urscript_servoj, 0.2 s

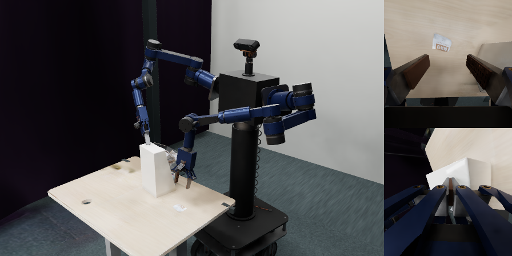R joints 7 40 -88 -55 -45 -122, 556 -110 265, 17 62 -76, -19 -74 -65, 0. L joints 0 67 -65 84 -68 107, 514 128 111, 13 -8 -99, 28 -95 11, 64. Torso joints 30. Base. Camera 1344 1296 923, -57 -75 -34, -80 61 0
servoj([0.1137, 0.7023, -1.5381, -0.9584, -0.7868, -2.1375]) # right
rq_move(255) # right
servoj([0.0001, 1.1621, -1.1400, 1.4701, -1.1817, 1.8689]) # left
rq_move(38) # left
set_torso([0.030])
set_base([0.000, 0.000, 0.0000])

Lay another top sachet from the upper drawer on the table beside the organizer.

servoj([-0.0635, 1.0850, -1.3057, 1.5056, -1.1658, 1.5784]) # left
rq_move(46) # left
set_base([0.000, 0.000, 0.0003])
